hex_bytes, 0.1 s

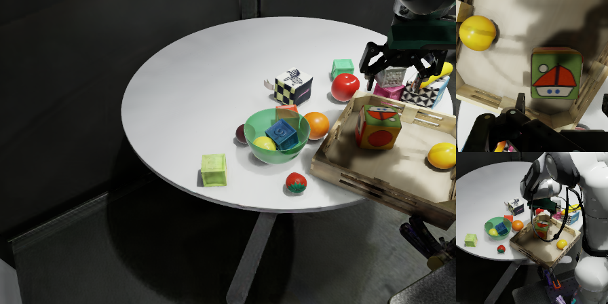R 327 412 569, 1 100 0, -98 1 20, 88. Camera 561, -5 71 70, 100 8 0

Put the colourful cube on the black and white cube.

80880789B800800800000
